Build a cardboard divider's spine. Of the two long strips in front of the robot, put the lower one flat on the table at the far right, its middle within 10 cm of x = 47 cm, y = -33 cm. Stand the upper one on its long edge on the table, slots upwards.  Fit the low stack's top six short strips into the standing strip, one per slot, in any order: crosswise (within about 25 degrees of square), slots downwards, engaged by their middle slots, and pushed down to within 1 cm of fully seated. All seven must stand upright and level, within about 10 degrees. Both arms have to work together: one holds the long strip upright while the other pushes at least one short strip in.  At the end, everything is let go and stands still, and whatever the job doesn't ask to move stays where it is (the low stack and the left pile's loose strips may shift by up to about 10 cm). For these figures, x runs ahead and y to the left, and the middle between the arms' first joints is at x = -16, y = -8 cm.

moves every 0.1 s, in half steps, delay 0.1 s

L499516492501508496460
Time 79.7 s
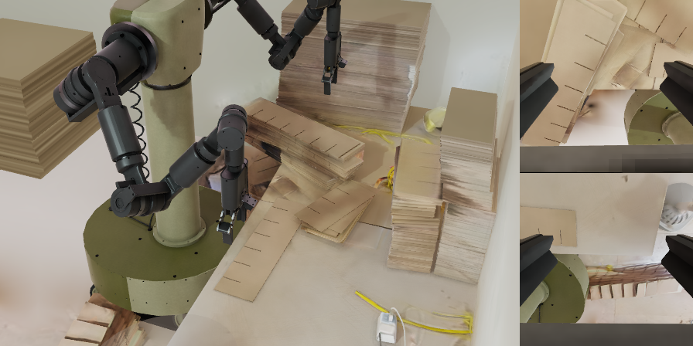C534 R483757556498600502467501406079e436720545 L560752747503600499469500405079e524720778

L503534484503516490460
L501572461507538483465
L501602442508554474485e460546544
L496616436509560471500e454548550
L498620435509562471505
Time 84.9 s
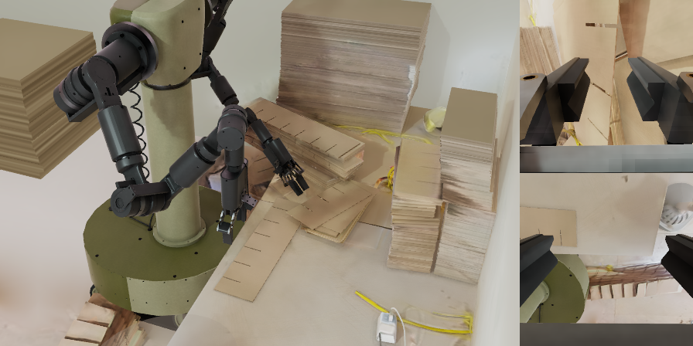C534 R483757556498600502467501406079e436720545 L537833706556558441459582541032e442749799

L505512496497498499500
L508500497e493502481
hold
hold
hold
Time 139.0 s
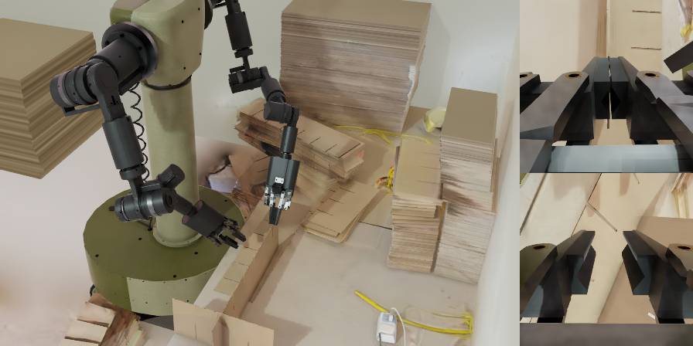C534 R485835639569571516569429516013e417741564 L509814637483586452406500533001e498736745

R617532513500492500500
R572532512
R518534509
R486528507
R479518501499500503500
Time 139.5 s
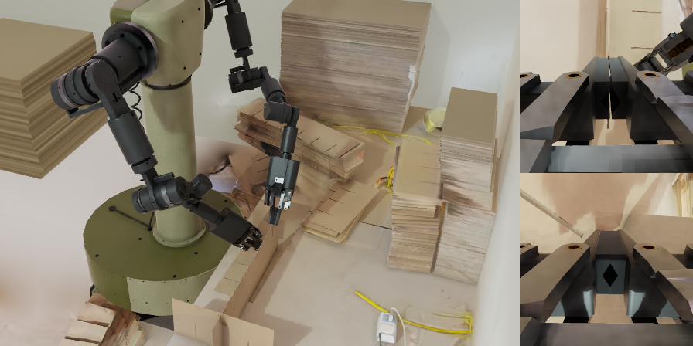C534 R502843640569570518568429519000e426740571 L509814637483586452406500533001e498736745

R472514506
R470514511
R455508518502502499500
R440504523
R432504524501502502500
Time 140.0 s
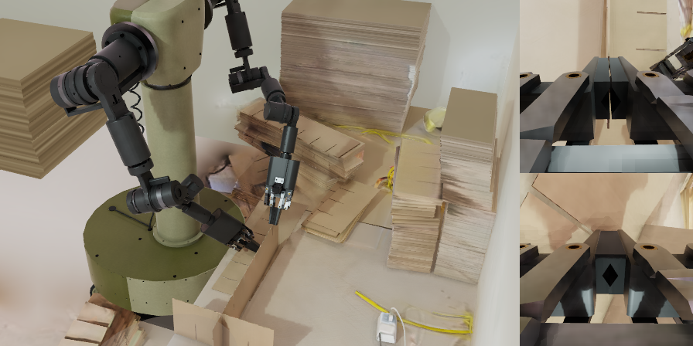C534 R494845644569570517568428517000e421743573 L509814637483586452406500533001e498736745

R435502521499504503500
R436502523500504500500
R436502523500504500500
R463484515
R500500500500500500500
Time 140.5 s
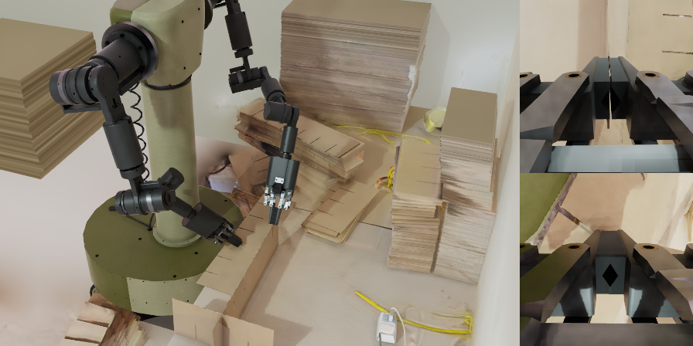C534 R480843649570570515568428515000e412747576 L509814637483586452406500533001e498736745

R500500500500500500500
R499494498
R492498503
hold
R496488499
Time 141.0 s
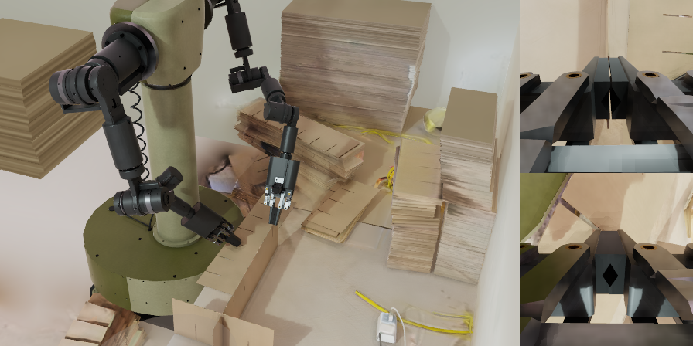C534 R480844648570570515568429515000e412746575 L509814637483586452406500533001e498736745

R492476496
R459462487
R428452477
R436468480
R459484485
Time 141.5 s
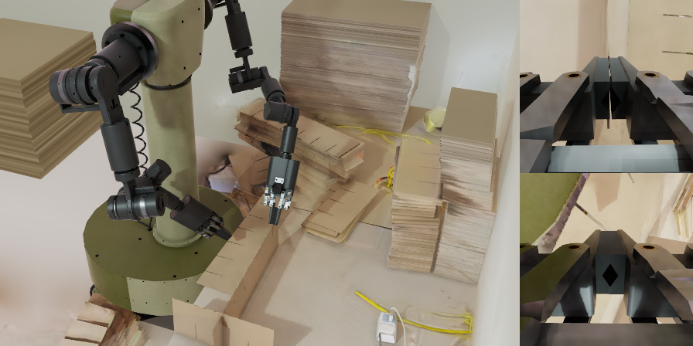C534 R470835647570570515568429515000e408746570 L509814637483586452406500533001e498736745

R480494490
R494498496
hold
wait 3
R535506515
R571514528
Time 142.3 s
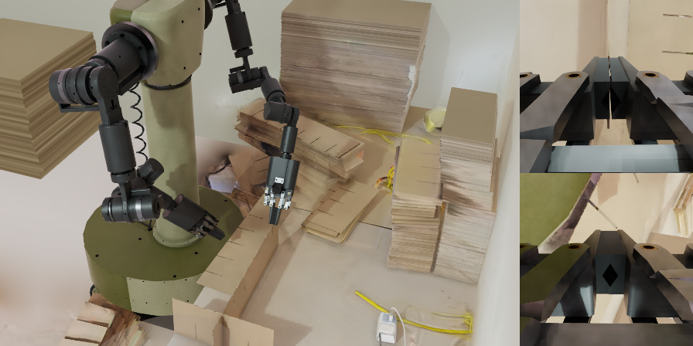C534 R467834645569571515569429516000e407745569 L509814637483586452406500533001e498736745

R600522543
R612532552
R568532537
R519532519
R488528502
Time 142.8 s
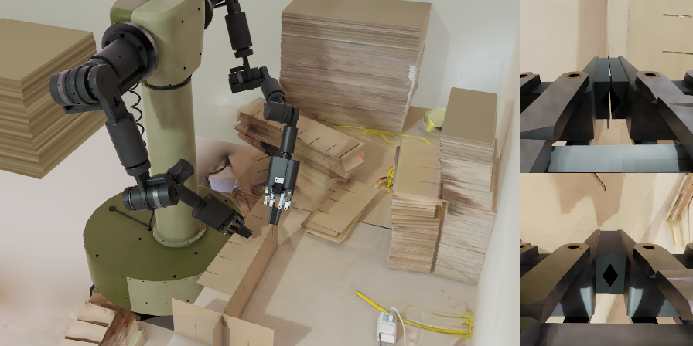C534 R488841654570570515568428515000e417746580 L509814637483586452406500533001e498736745

R479518495501498502500
R476512494
R479510495
R478506497
R478502499
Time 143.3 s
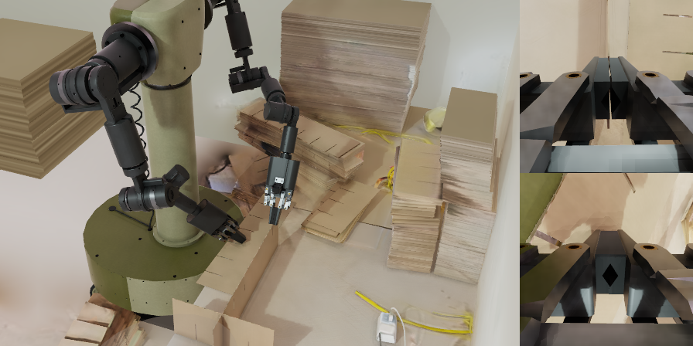C534 R483845654569570516569429516000e414747581 L509814637483586452406500533001e498736745

R491482499
R504462499499502498500
R506474500
R502494499
hold
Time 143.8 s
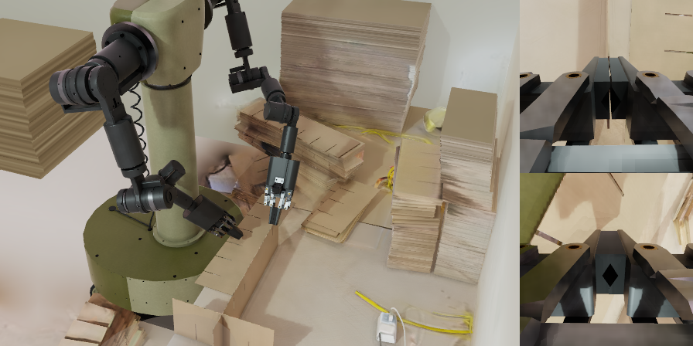C534 R481840654570570515568429515000e412747579 L509814637483586452406500533001e498736745

hold
R478496485503508497535 L498508505
R455492469506518494535 L496514508501500502499
R417488440510534486530 L498514505
R393482415514548480510 L498512501
R388490417512546481500 L498510501
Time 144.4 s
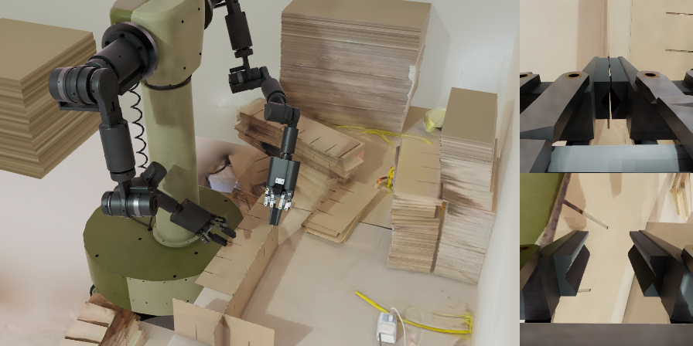C534 R470838644577563505563423496033e401749578 L510815637483585451406500533001e498736745

R400496427510542481500 L498508501
R500500500500500500500 L500500500500500500499
R500500500500500500500 L500500500500500500499
R489494481508514493500 L498512505
R476504492 L499506503
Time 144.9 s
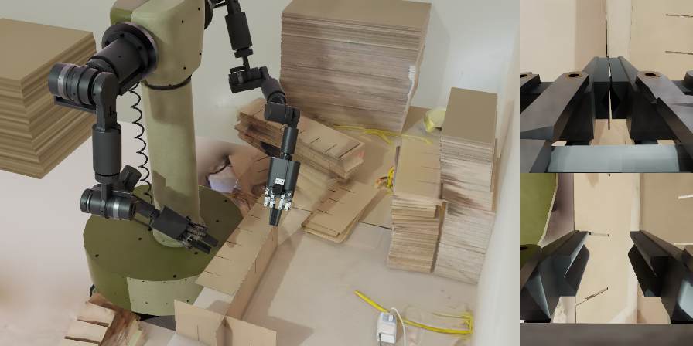C534 R457837633582557492554419478034e387750582 L509815637483585451406500533001e498736745

L498490501
L501492502
R483530495499502498500
R465560491499504496500
R473546497
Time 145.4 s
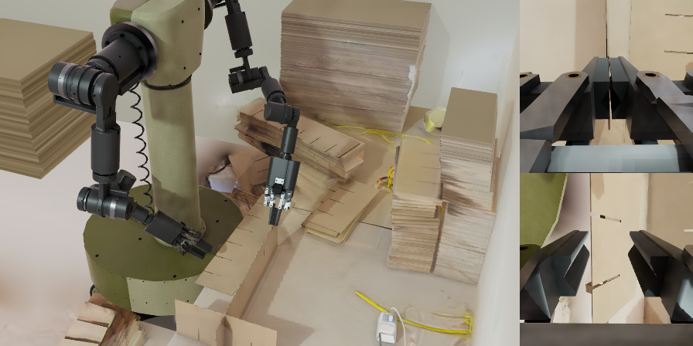C534 R454842631583555489552418477034e385750584 L509815637483585451406500533001e498736745

R493520505
R501508502
hold
hold
hold
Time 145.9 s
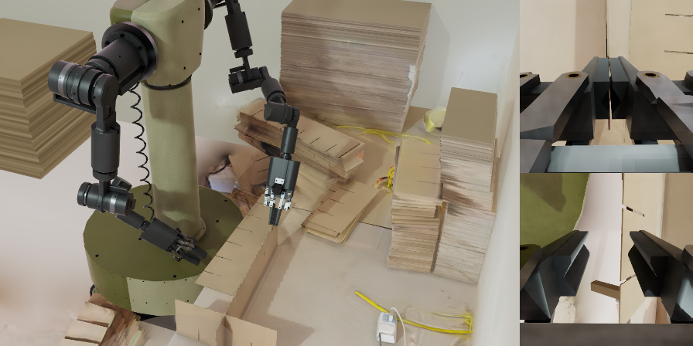C534 R451847631583555489552418478034e384751589 L509815637483585451406500533001e498736745

R515500499 L500500500500500500534
R530502496 L499500498500500500534
R545504495 L500488506500500500529
R552506498 L501476510500500500509
R552504498 L513460531501500496500
R546502498 L521448548501500491500
